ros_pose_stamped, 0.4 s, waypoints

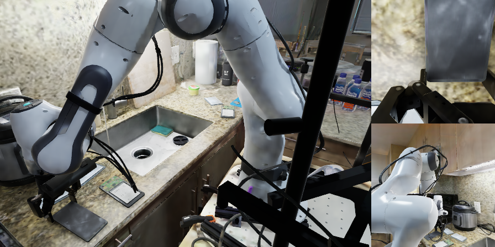R 480 357 8, 0 0 -100, 1 100 0, 75. Camera -89 639 577, 42 -78 -47, -88 -48 0
pose: {position: {x: 0.4796, y: 0.3571, z: 0.0076}, orientation: {x: 0.003, y: 1.000, z: -0.001, w: 0.000}}
gripper: {position: 0.0747}

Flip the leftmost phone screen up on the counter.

pose: {position: {x: 0.4818, y: 0.3566, z: 0.0076}, orientation: {x: 0.002, y: 1.000, z: 0.000, w: 0.000}}
gripper: {position: 0.0603}
